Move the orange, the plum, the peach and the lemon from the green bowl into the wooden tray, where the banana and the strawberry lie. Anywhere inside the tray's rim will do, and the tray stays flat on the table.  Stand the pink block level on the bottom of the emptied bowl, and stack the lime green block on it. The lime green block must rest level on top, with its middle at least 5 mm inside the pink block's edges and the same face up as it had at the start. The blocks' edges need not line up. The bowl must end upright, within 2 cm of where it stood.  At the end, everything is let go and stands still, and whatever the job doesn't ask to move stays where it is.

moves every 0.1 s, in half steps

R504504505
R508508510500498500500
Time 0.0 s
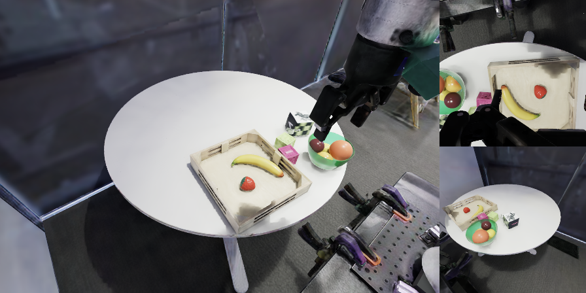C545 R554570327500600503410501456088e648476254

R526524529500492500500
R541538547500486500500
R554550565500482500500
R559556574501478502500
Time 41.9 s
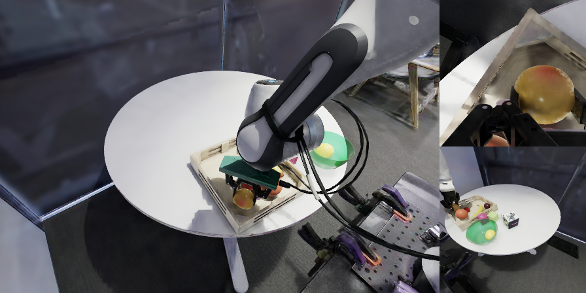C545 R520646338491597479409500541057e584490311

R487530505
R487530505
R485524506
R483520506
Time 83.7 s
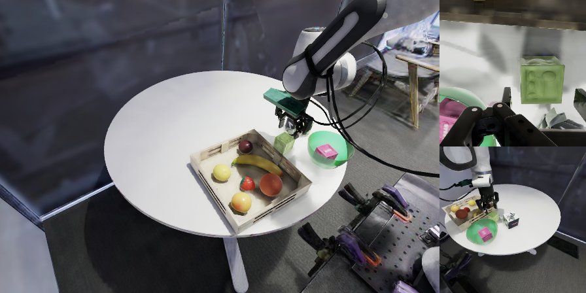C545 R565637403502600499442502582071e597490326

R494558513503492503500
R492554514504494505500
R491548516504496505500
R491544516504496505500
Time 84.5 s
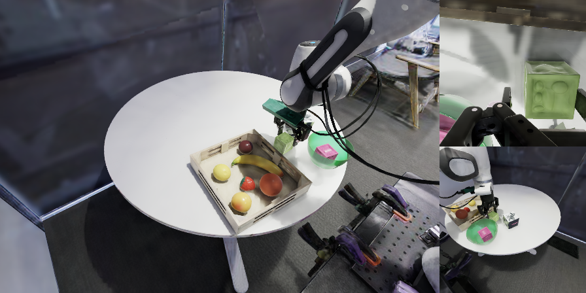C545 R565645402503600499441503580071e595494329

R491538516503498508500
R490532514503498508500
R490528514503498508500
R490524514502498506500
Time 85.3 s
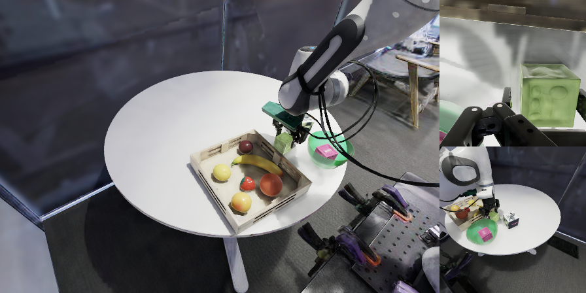C545 R564648403501600500440501580071e594496332

R496508506
R497502503
R498496501
R499494498
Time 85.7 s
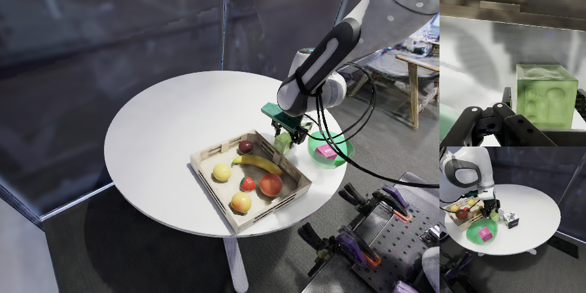C545 R564650404500600500440500580071e594498333

R501494497
R502496495
R502496495
R502496495
R502496495
R502496495
R502496495
R502496495500500500460
R502496495500500500460
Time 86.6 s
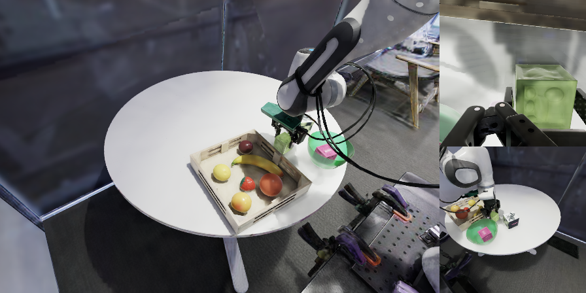C545 R564650404500600500440500580063e594498333

R502496495500500500460
R502496495500500500460
R502498495500500500460
R501500497500500500460
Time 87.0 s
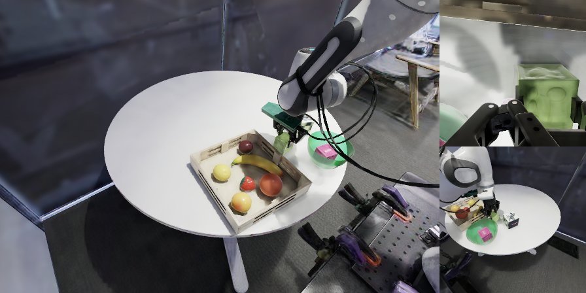C545 R564649404500600500440500580048e594497332

R500500500500500500460
R498498501500500500460
R498488501
R498478501
R500468500
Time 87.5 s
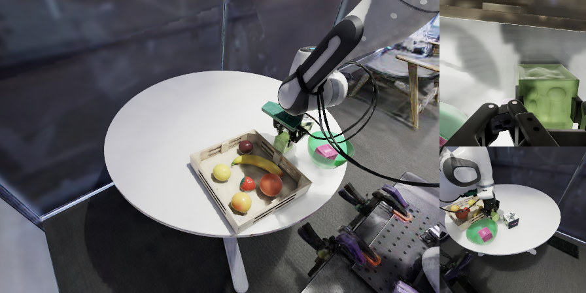C545 R564648404500600500440500580048e595496332

R501462497
R505426496
R506392493
R516376490
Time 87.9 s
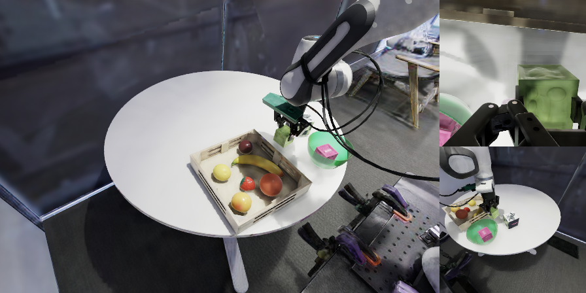C545 R563639405498600501440498580048e597492328

R524376485
R549398471
R569422462
R587454453498500494490
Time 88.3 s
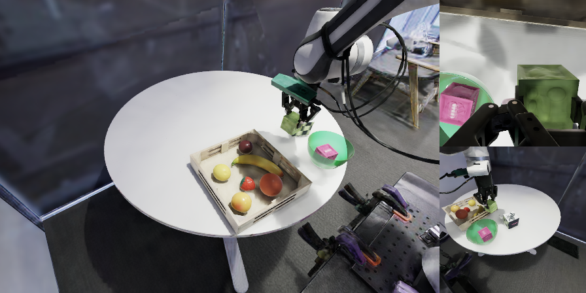C545 R567624403498600501440498580048e604483319

R596476448498500494490
R601490446
R602496452
R596496460
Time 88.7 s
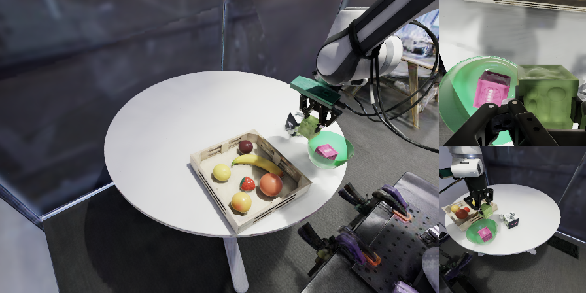C545 R581623395499600498441501580048e611478314

R573494473
R561492480
R552492485506498498490
R548494491505498496490
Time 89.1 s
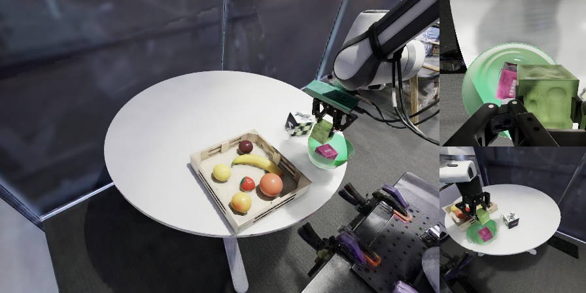C545 R589623390499600498441501581048e615476311

R547494493
R540494498
R534494500
R531494503
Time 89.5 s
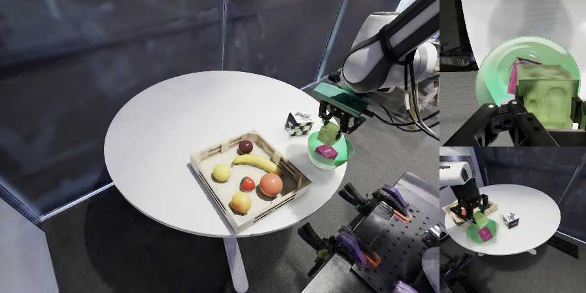C545 R593623387500600498441501581048e618475309

R529494504
R530494506
R530494506
R524494508
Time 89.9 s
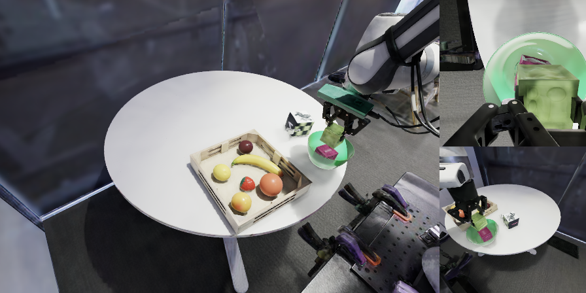C545 R596623386500600498441501581048e619474308

R519494512
R514492514
R513492517
R513494517
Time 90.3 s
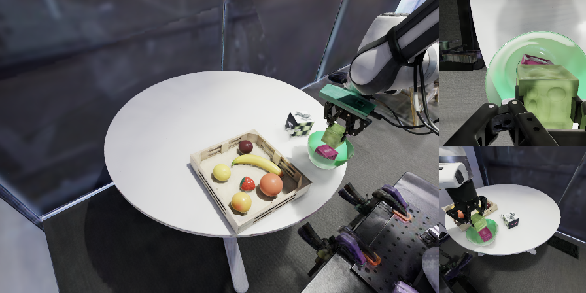C545 R597623386500600499441501580048e619474308

R513494517
R511496513
R506496511
R502498506
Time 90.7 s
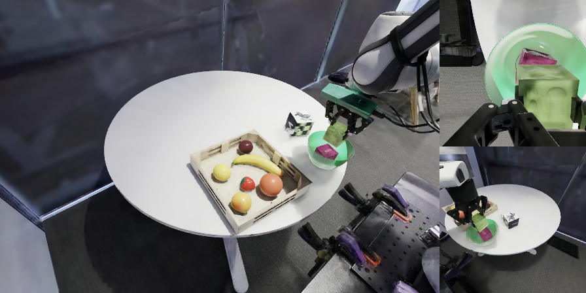C545 R598622387500600500440500580048e620474307

R500498504
hold
hold
hold
hold
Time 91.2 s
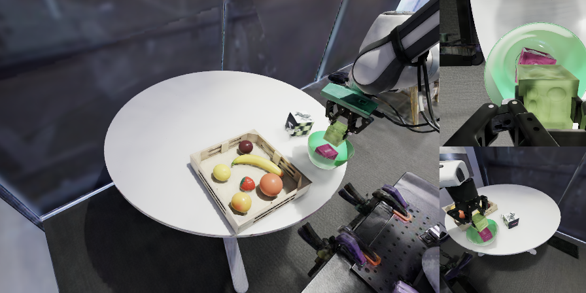C545 R598622387501600500440500580048e620474307

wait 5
R498508501
R498514501
R497532503
R496546506
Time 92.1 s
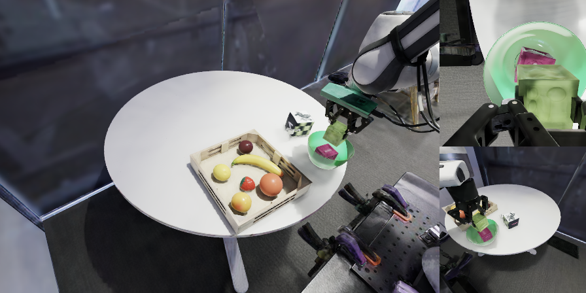C545 R598622387501600501440500580048e619474308

R495554508
R495556508
R493550509
R495538508
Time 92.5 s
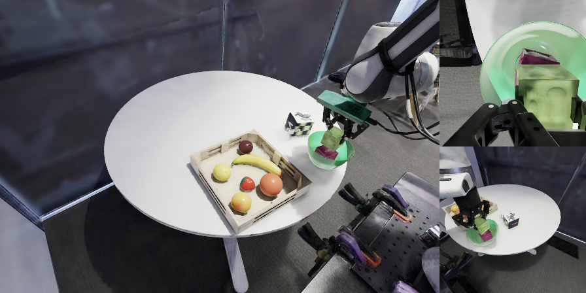C545 R598628387502600500441501581048e616476312

R495532508
R496528506
R497530503
R497532503
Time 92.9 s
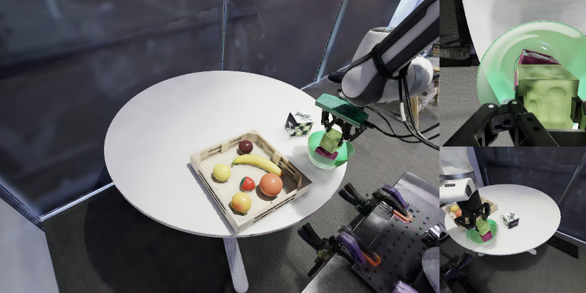C545 R598631388502600500441501581048e614477314

R496530501
R497526503
R497520503
R497516503
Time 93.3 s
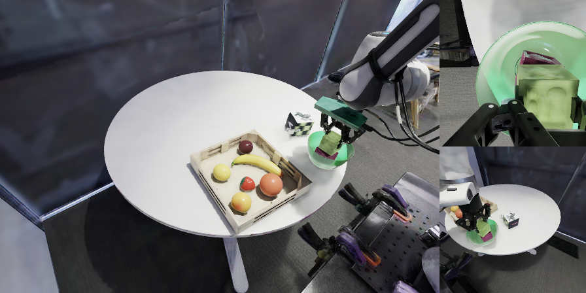C545 R598633387502600500441501581048e613478316

R497512503
R495512504
R495512504
R497510503
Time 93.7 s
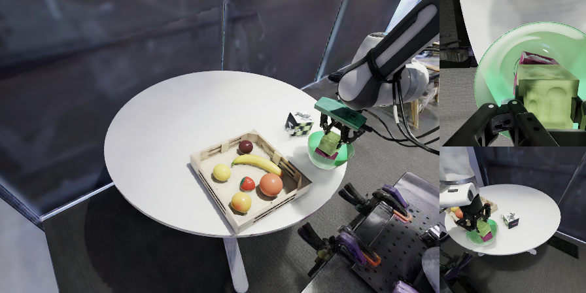C545 R598634388501600500440500580048e613479317

R499508503
R501506502
hold
hold
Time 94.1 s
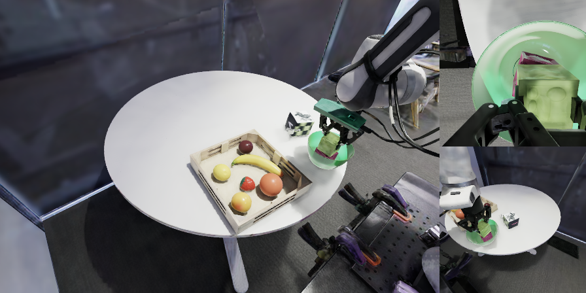C545 R598635388501600500440500580048e612479318

hold
hold
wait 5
R499498498501500502525
R499498498501500502525
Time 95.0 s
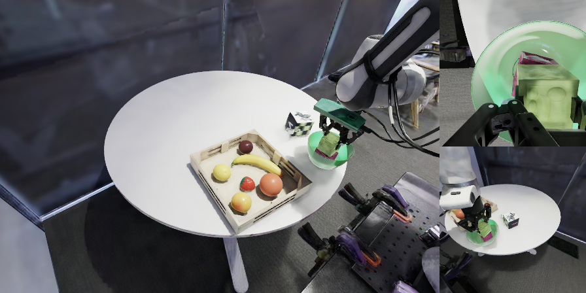C545 R598635388501600500440500580052e612479318

R499498498500500500525
R499498498500500500518
R499488498500500500525
R499478498500500500516
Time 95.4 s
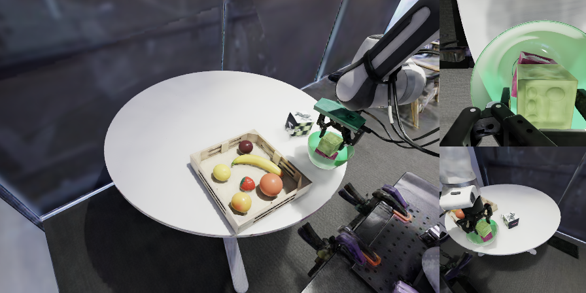C545 R598635388500600501440500580077e613479317

R501434497500500500515
R500392496500500500507
R503356490
R503334484
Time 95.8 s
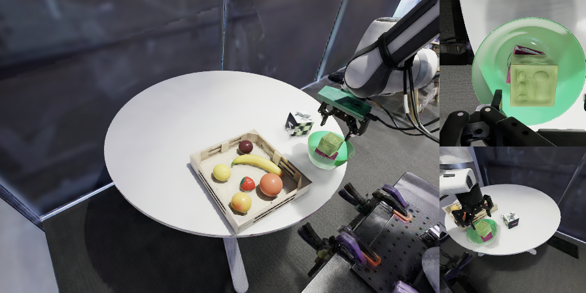C545 R597623390500600502439499579088e618475310

R504372482
R505420479
R507466478
R509498478494502496500
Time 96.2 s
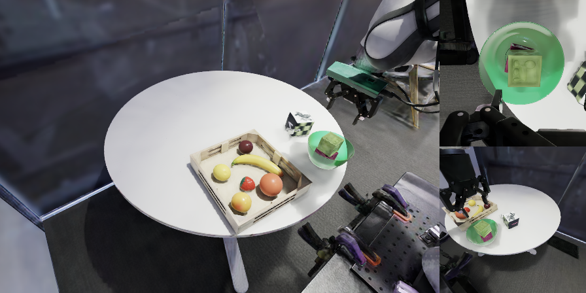C545 R597609390497600503439496579088e626471299

R509508479493502494500
R509508484495502493500
R507504489496502495500
R504502494
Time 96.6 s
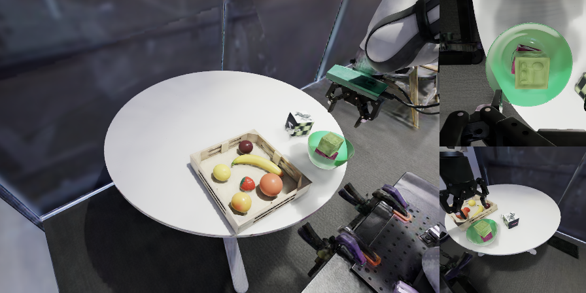C545 R597610388500600501440499580088e626471299

hold
hold
hold
hold
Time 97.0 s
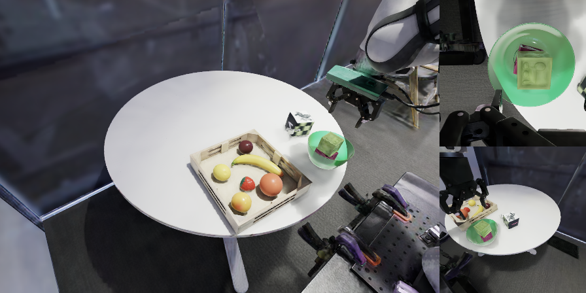C545 R598610388500600500440500580088e626471299

hold
hold
hold
hold
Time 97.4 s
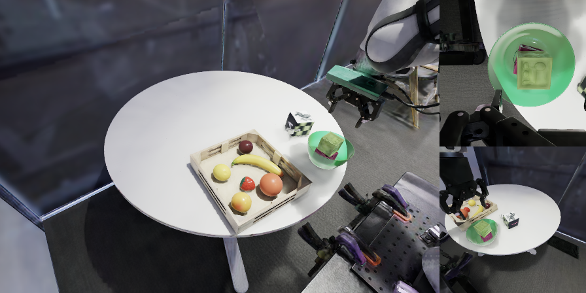C545 R598610388500600500440500580088e626471299

hold
hold
hold
hold
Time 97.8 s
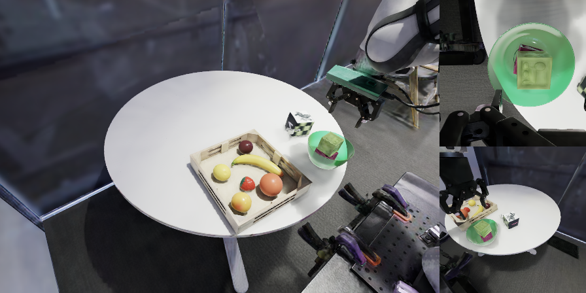C545 R598610388500600500440500580088e626471299

hold
hold
hold
hold
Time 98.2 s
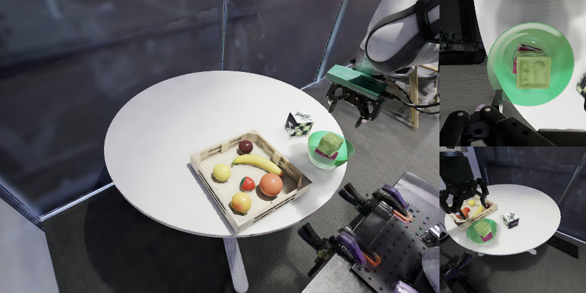C545 R598610388500600500440500580088e626471299

done
